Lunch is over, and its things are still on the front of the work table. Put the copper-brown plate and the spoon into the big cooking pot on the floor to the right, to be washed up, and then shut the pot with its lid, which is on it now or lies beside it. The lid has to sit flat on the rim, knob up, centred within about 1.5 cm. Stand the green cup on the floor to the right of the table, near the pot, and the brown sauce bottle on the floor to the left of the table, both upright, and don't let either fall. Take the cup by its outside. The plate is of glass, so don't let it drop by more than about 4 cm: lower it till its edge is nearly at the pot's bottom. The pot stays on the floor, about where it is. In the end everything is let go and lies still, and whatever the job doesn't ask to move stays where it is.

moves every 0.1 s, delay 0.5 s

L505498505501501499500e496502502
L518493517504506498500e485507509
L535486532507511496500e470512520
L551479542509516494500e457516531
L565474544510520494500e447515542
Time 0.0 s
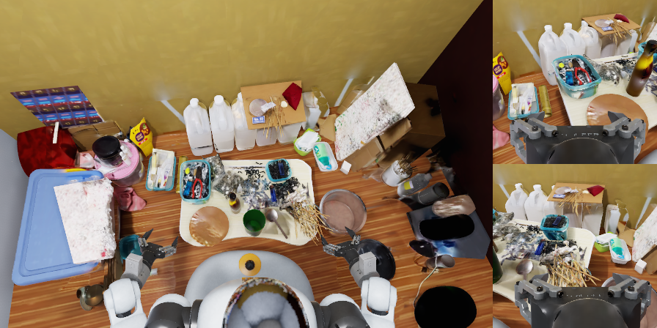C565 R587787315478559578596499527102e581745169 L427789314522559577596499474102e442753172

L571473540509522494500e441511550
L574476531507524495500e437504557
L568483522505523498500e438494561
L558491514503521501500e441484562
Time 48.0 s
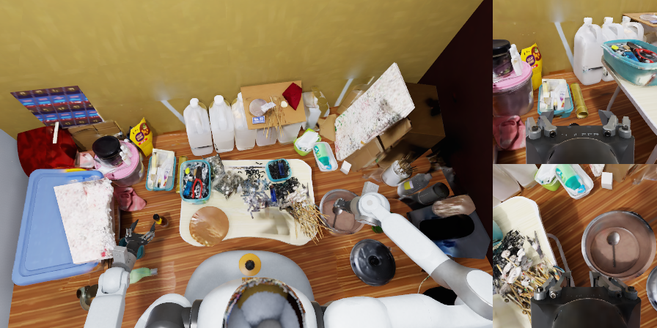C565 R602806344490595529592520466030e646697249 L395823333512550586599499487074e398741189

R464503487501500509500
R465503487501500509500
R465504487501499508500
R465503488501500508500
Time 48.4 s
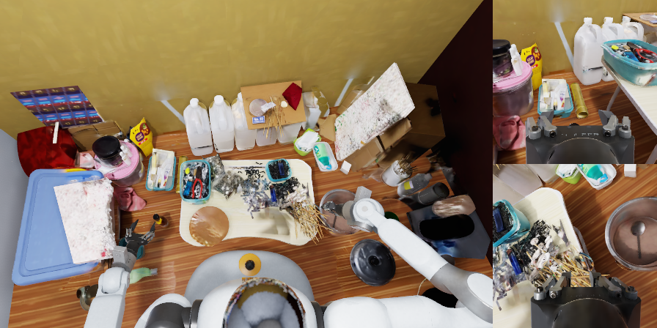C565 R587804341478592532589532467030e647697247 L395823333512550586599499487074e398741189

R464503487501499509500
R463503486501499509500
R465504487501500508500
R463504487501499508500e499509507
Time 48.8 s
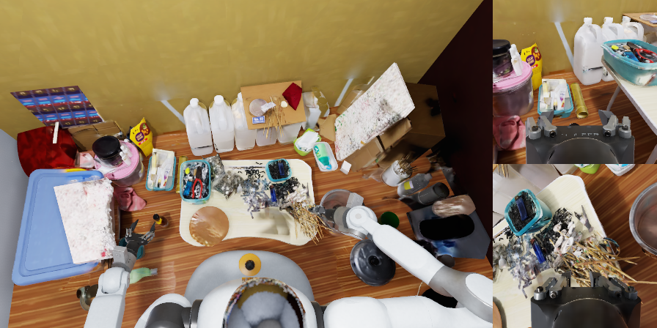C565 R571803337466587535583545468030e647698247 L395823333512550586599499487074e398741189

R464505487501499508500e499511508
R464505487501500509500
R464506487501499509500
R465508487501499508500
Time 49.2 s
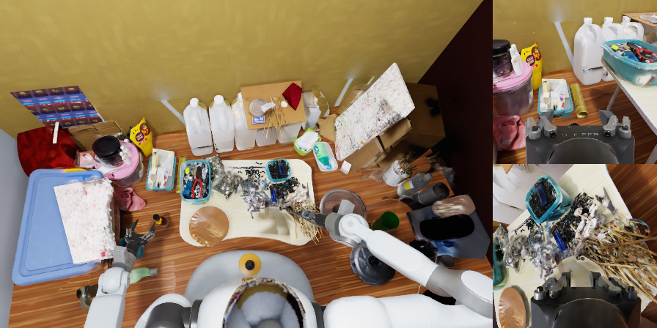C565 R557803333455581538577557470030e646699249 L395823333512550586599499487074e398741189

R466511487500500507500
R465513486500499507500
R465514486501499507500
R467516487501500506500
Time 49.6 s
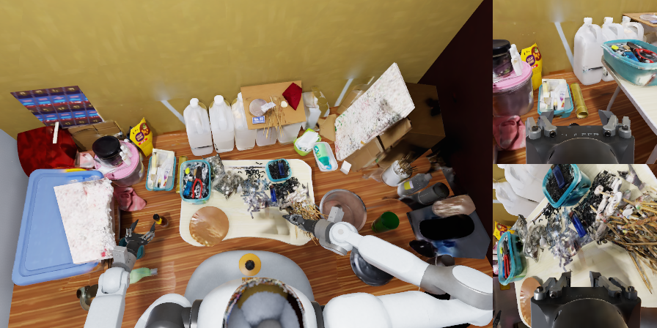C565 R543803330445573540569567472030e646702253 L395823333512550586599499487074e398741189

R467516486500499506500
R466516487500499506500e489528516
R467516488500500506500e488530514
R466514488500500507500
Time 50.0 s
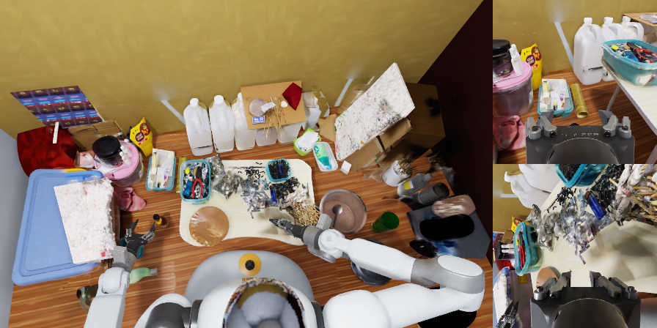C565 R529806326437566542561575474030e643707261 L395823333512550586599499487074e398741189

R467514489501499507500
R467515490501500507500
R469515489501500506500
R472513489501500505500
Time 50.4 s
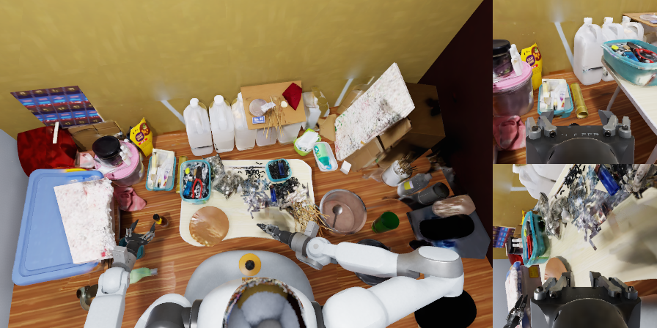C565 R515811322431559543554581476030e639717269 L395823333512550586599499487074e398741189

R480510493500500504500e489522501
R483508494500500503500e491519498
R485507496501500503500
R486506495
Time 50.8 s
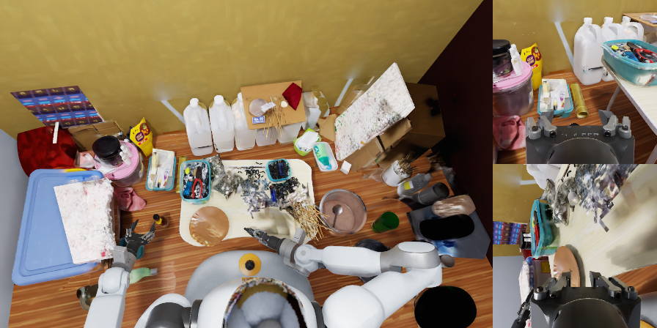C565 R504814320426551544546586477030e634727274 L395823333512550586599499487075e398741189

R490506497500500502500
R491504497
R493505497
R494503498500500501500
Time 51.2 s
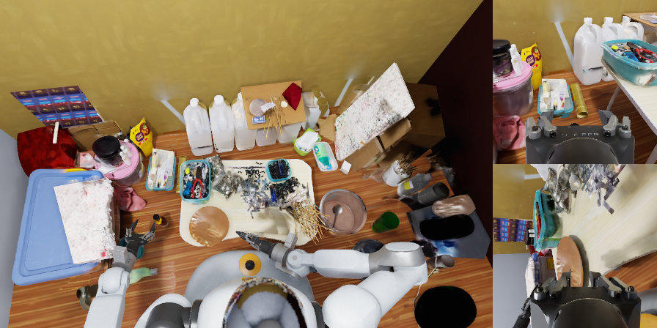C565 R494818316423545545540589479030e628736276 L395823333512550586599499487075e398741189

R495503499
R495503498500500501500
R494503498
R496503498
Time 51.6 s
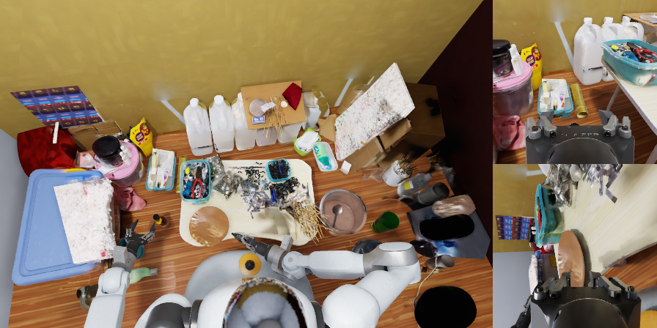C565 R490820315422543545538590479030e626739277 L395823333512550586599499487075e398741189

R498501499
hold
hold
hold
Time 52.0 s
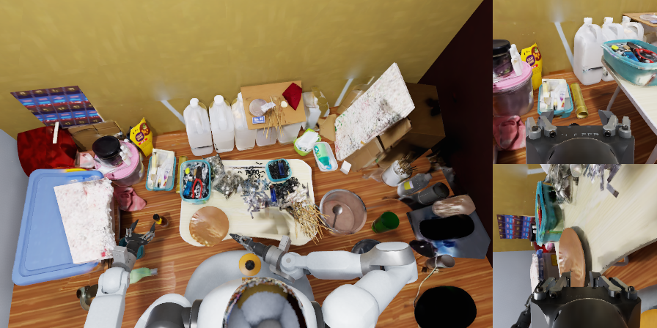C565 R488820315421542544537591479030e624741277 L395823333512550586599499487075e398741189

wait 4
R494506504
R488511507
R483512511
R480512512
R483507511
R488504508
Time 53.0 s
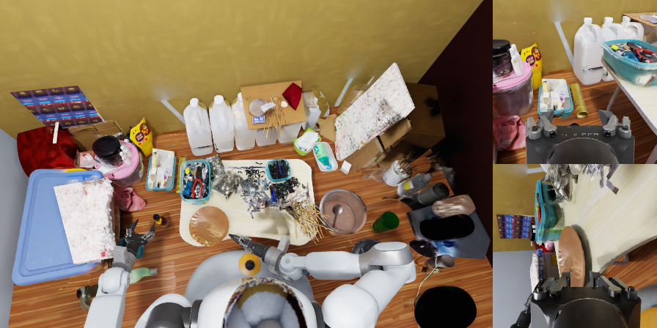C565 R487821314421542545536591479030e623743278 L395823333512550586599499487075e398741189

R494501505e496506498
R498500503e499504497
R500501500500500501470
R501501500500500501470
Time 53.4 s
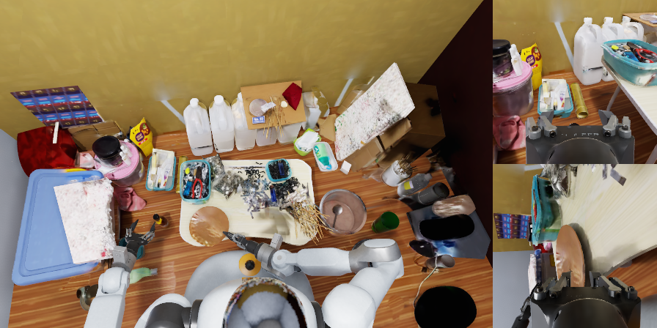C565 R480825318421542544536591479030e617747281 L395823333512550586599499487075e398741189

R501501500500500500481
hold
R499498501
R499497501
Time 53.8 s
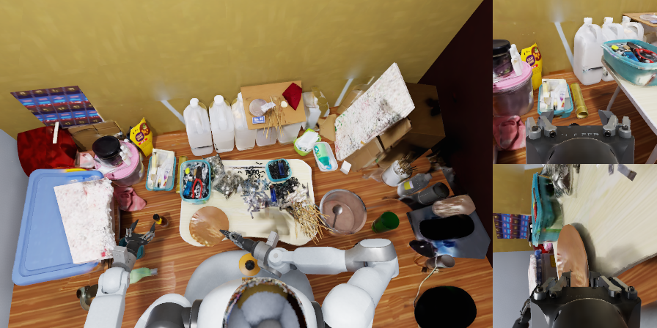C565 R477826320421542545536591479025e615749281 L395823333512550586599499487075e398741189

R501486500
R503476498
R508466495
R513461491
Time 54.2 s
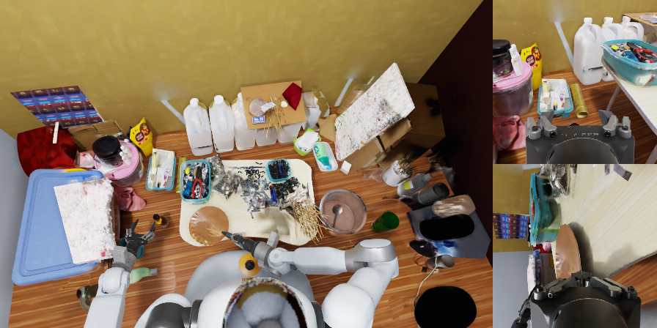C565 R477827320421542544536591479003e615749281 L395823333512550586599499487075e398741189

R510472493
R503487496e508496493
R501497498e502501495
hold
hold
